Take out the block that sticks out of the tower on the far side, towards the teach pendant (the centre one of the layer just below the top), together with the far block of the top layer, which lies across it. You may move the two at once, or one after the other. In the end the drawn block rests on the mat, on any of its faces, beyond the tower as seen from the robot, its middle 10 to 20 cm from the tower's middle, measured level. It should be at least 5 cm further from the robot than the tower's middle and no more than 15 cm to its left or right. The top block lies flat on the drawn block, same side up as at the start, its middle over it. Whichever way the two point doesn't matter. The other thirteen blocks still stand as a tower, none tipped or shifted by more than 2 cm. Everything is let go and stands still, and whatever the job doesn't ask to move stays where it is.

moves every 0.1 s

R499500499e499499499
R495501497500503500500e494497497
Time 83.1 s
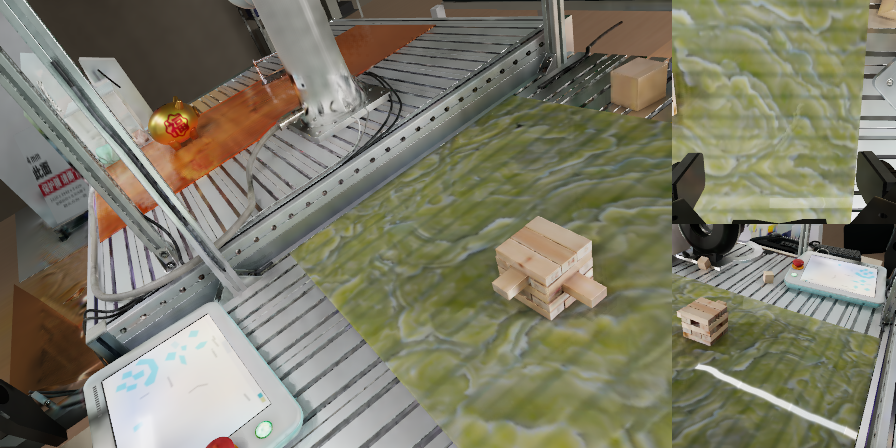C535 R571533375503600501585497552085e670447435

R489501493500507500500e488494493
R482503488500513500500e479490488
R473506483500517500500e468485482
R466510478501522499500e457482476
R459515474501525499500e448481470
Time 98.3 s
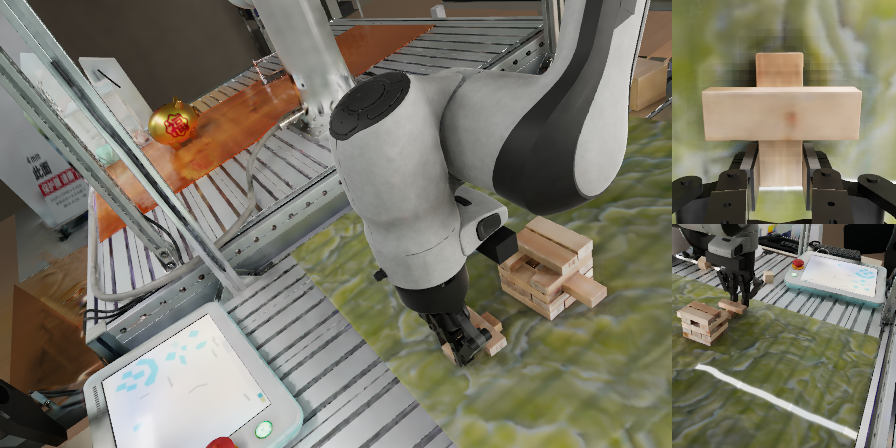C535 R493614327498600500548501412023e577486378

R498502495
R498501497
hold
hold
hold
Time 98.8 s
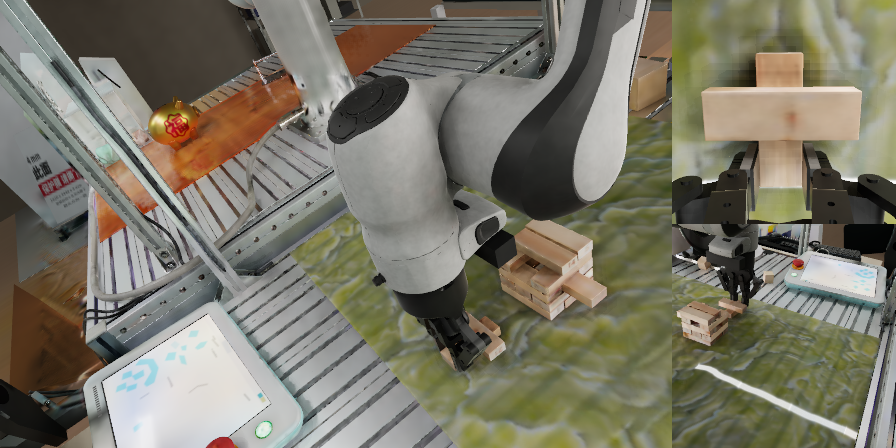C535 R492614325498600499549500413023e577487378

hold
hold
R501500501500500499522
R501500501500500500522
R501500501500500500522
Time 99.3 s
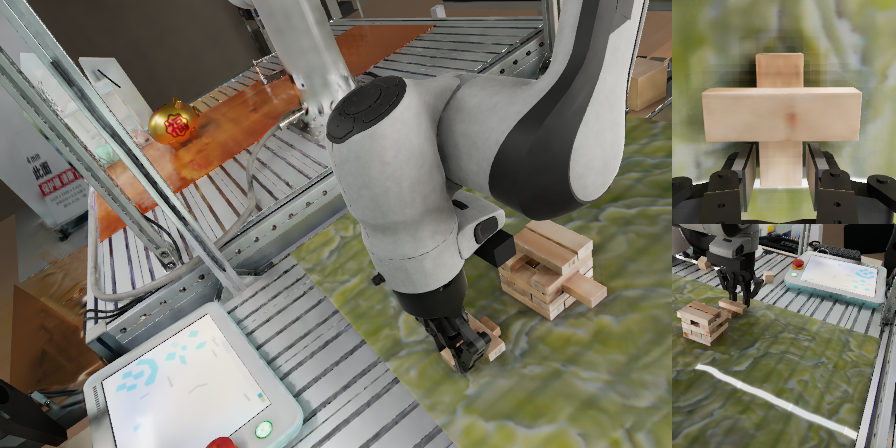C535 R492615325499600499549500413034e577488378

R501500501500500500515
R501499500500500500506
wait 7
R498494499
R496489498
R494478497
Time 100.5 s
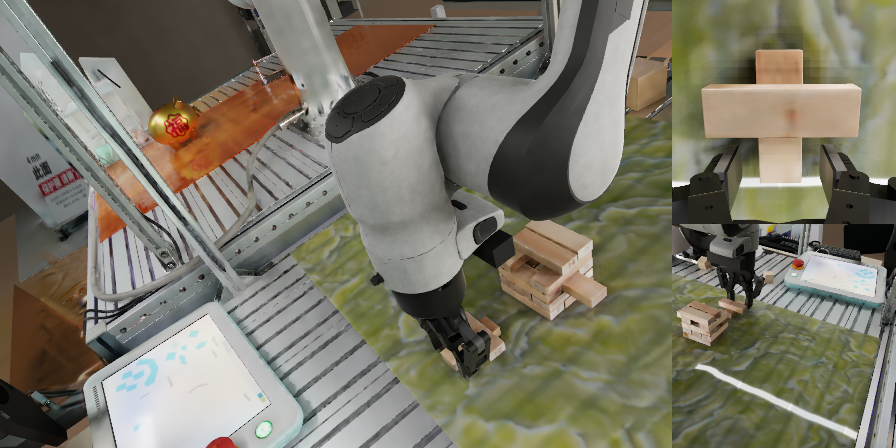C535 R491614325498600498549500413045e577487378

R494469497
R496463498
R498461499
R500467501
R502474502
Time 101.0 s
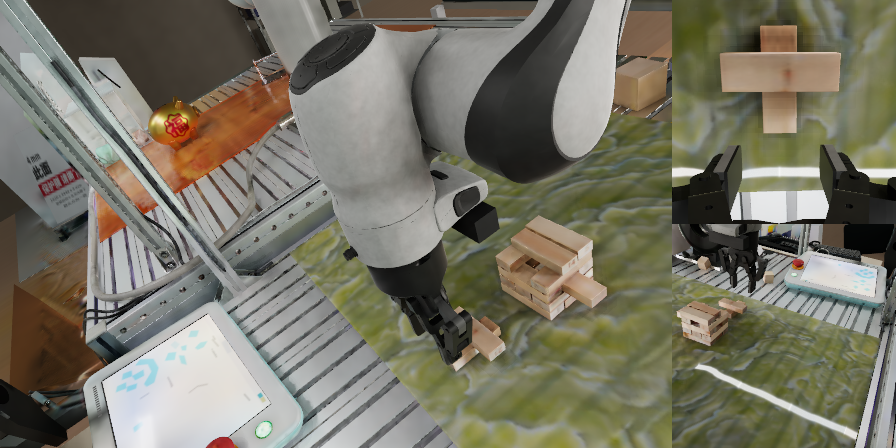C535 R488602323497600498549500413045e579483379

R503483503
R504489503
R505494504
R505497504
R505498504
R505498504
R505498504
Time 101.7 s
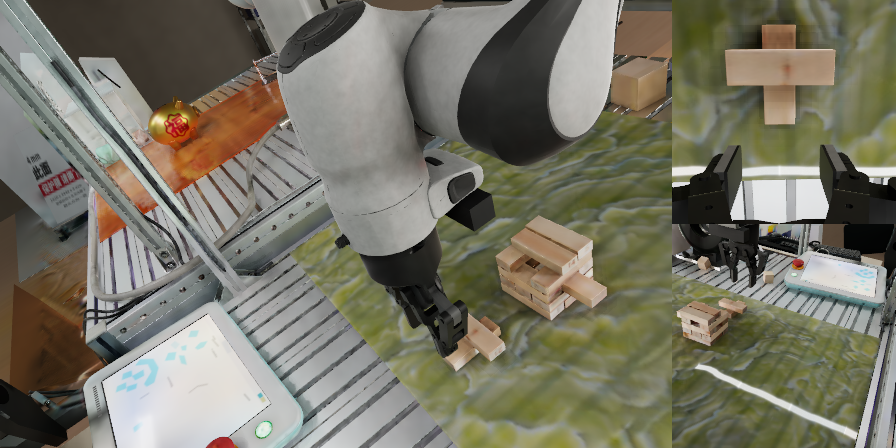C535 R488599323497600498549500413045e580481380

R505498504
R504497503
R503497502
R502498502
R502499502
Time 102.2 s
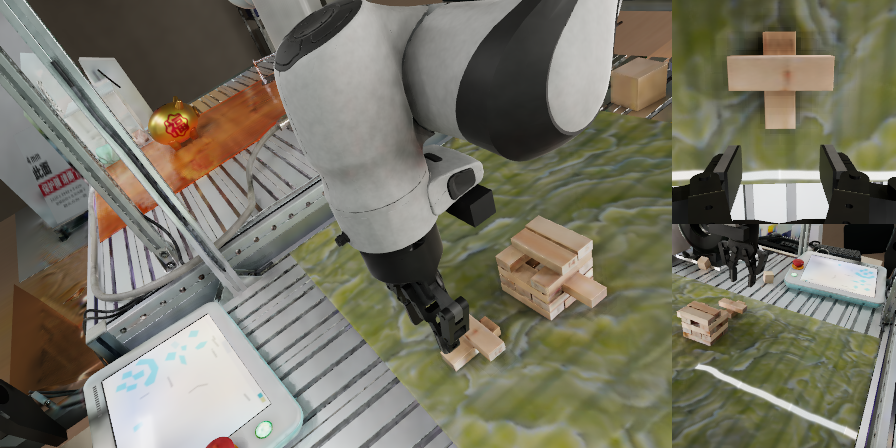C535 R489598323498600499549500413045e580481380

R501500502
hold
hold
hold
hold
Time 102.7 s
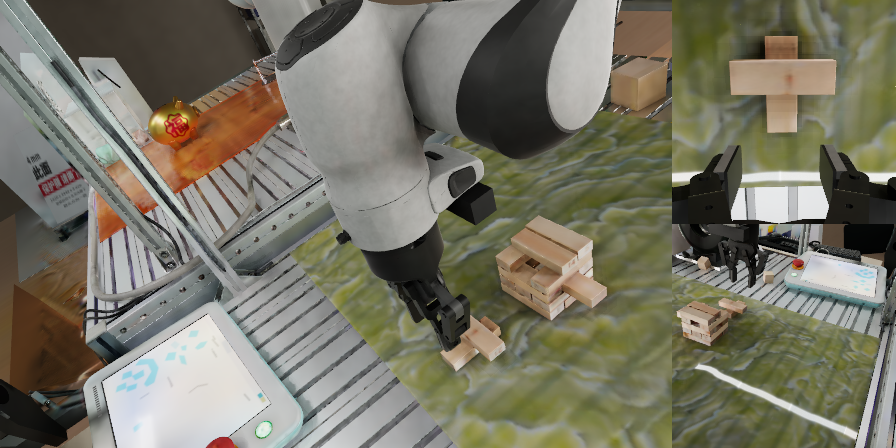C535 R489598324499600499549500413045e580480380

hold
hold
hold
hold
hold
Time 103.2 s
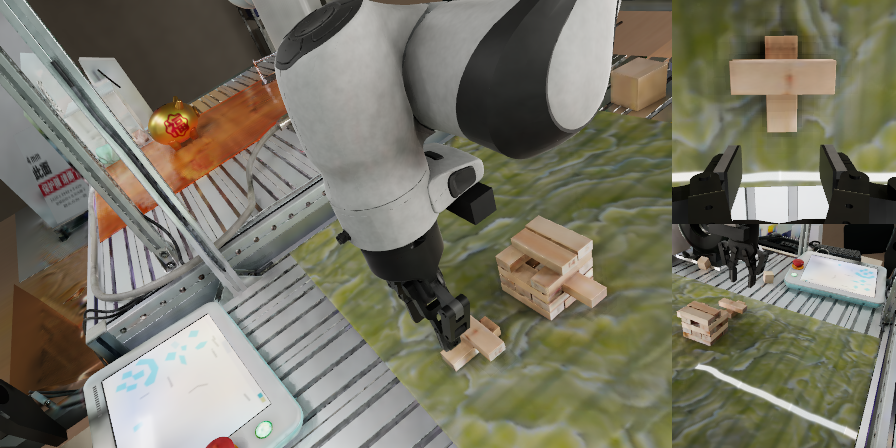C535 R489598324499600499549500413045e580480380

hold
hold
hold
hold
hold
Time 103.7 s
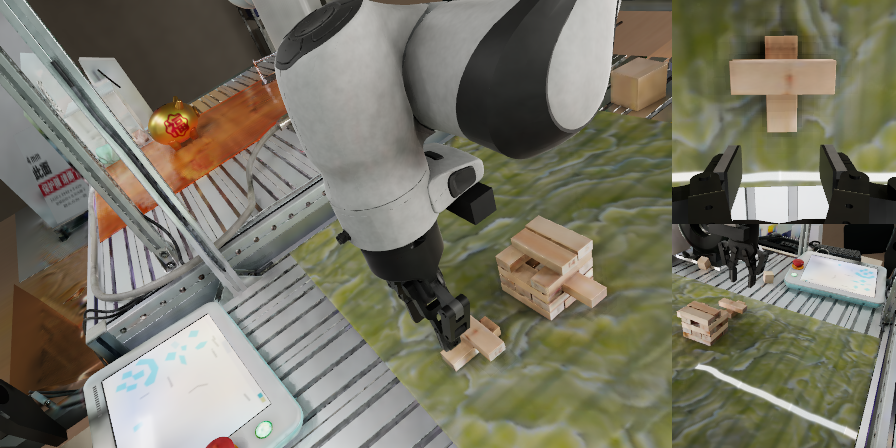C535 R489598324499600499549500413045e580480380

done
